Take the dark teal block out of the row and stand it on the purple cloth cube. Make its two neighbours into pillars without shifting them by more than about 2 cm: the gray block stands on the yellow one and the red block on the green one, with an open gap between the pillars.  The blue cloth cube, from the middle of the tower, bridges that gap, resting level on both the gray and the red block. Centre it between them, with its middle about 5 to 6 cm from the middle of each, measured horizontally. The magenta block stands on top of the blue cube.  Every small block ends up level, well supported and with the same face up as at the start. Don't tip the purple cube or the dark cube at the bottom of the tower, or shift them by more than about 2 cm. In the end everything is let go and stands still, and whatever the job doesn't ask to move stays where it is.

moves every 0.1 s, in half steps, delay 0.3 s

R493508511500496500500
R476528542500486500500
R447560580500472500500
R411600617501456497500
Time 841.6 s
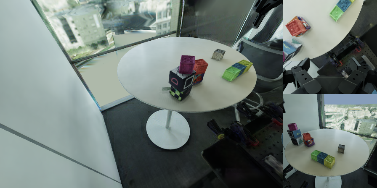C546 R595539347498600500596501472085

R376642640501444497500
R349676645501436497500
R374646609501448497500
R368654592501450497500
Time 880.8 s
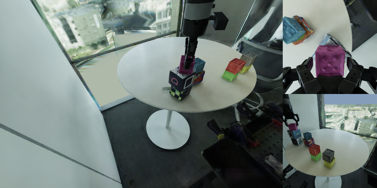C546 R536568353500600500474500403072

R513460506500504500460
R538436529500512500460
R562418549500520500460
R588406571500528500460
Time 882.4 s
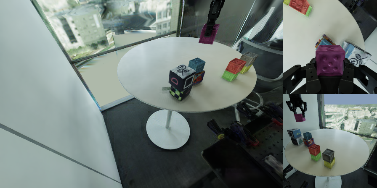C546 R559545372500600500452500412046

R503496501
hold
hold
hold
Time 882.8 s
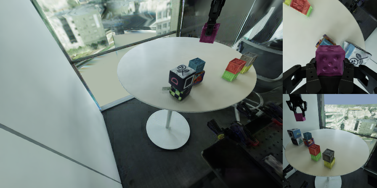C546 R560545372500600500452500413046

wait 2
R508520514498504501490
R535564551498514501490
R575626595498528501490
R619686627497542499490
R607664606499536498490
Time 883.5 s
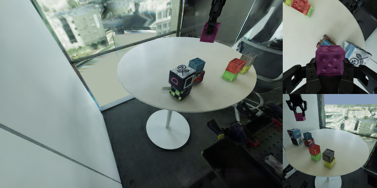C546 R560545373500600501451500413046

R631686604499540498490
R635684587499540498490
R623662567498534501490
R592622546498526501490
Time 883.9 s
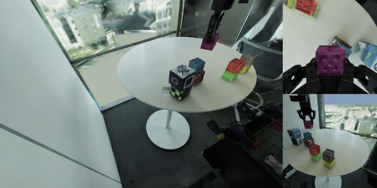C546 R571561386500600500440500420046

R558580524498516501490
R531546509498510501490
R515528503
R506518499
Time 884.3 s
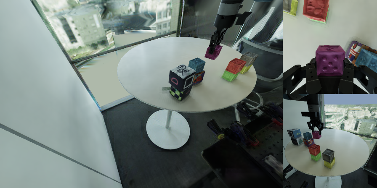C546 R586580395500600501429501430046

R502514496
R500510496
R498506497
hold
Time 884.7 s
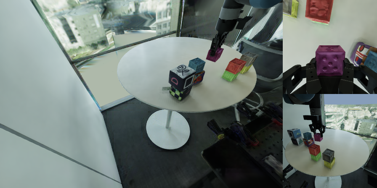C546 R588583396500600501427500432046

hold
hold
hold
hold
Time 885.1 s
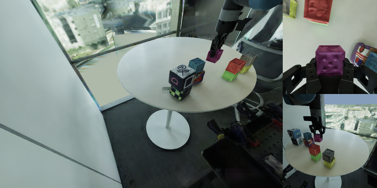C546 R588584396500600500427500432046

R498508501
R498518501
R498528501
R500536500
R500538500
R500540500
R500542500
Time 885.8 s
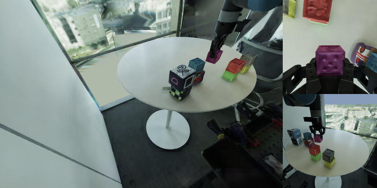C546 R588586396500600500427500432046

R500542500
R500542500
R500542500
R500544500
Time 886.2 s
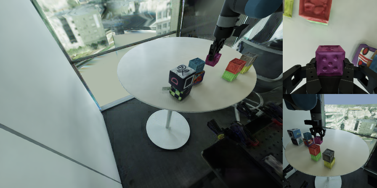C546 R588591396500600500427500432045

R500544500
R500544500
R500542500
R500542500
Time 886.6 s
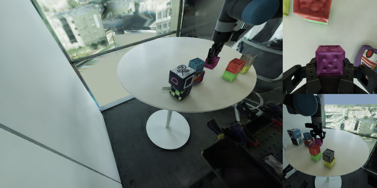C546 R588596396500600500427500432045

R500542500
R500542500
R500544500
R500536500
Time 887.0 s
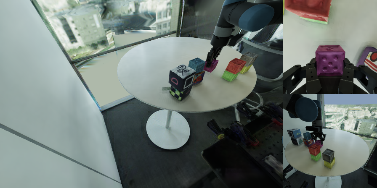C546 R588600396500600500427500432045

R500530500
R500522500
R500514500
R499510498500498500526
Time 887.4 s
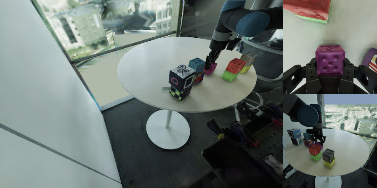C546 R588605396500600500427500432045

R499506498500498500526
R499502498500498500526
R499502498500500500526
R499480498500500500526
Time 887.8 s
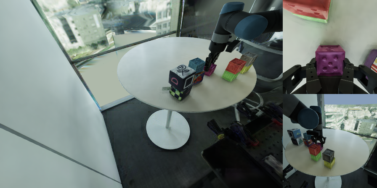C546 R588607396500600500427500432045

R500458500500500500511
R500416500500500500513
R501376502500500500513
R490346494502500499513
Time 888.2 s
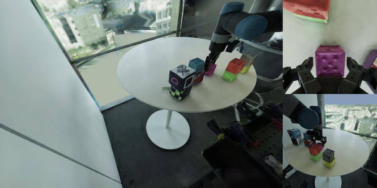C546 R588606395500600500427499432071

R480326486502502499513
R480360486502502499506
R463378473
R449394461502504499500
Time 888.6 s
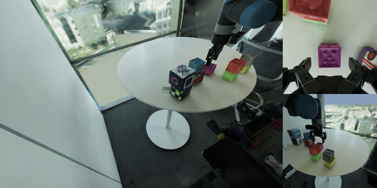C546 R587592395500600499427499432084

R445416458
R445430458
R461450470
R475466482
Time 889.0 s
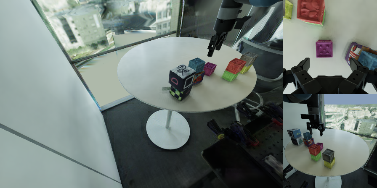C546 R583579391500600499426499433085

R486476492
R494484497
R497488499
R498490501
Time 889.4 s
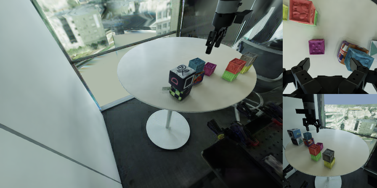C546 R578574387500600499426499433085

R499494503
R501496502
hold
hold
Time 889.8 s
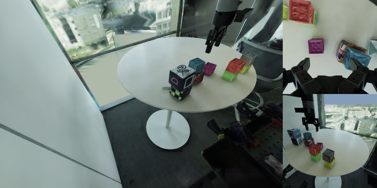C546 R578573387500600500426500433085

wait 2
R487502494
R450502474500504500500
R399502443500508500500
R349500406500510500500
R308500367500514500500
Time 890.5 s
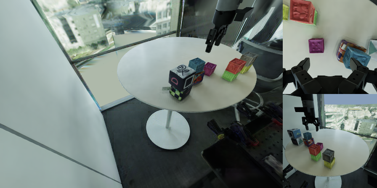C546 R577572387500600500426500433085

R290500338500514500500
R336500364500512500500
R347500356500512500500
R370502363498510501500
